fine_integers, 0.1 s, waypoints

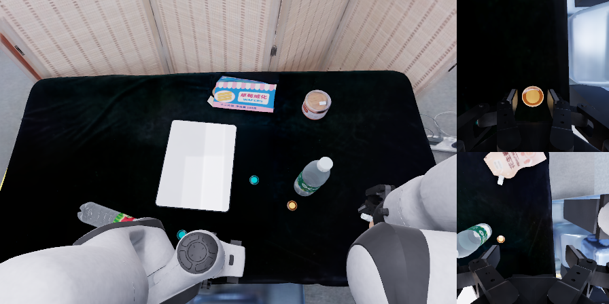R 327 -254 302, -3 0 -100, -100 2 3, 85. L 267 57 19, -1 0 -100, -100 2 1, 41. Camera 240 -6 857, 39 4 -92, 8 -100 -1
32685,-25376,30247,21807,-22234,-317,8493,26681,5676,1853,21921,-22469,-99,4068

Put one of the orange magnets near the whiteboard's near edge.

32683,-25376,30245,21807,-22234,-317,8492,26697,5636,1922,21898,-22493,-86,75
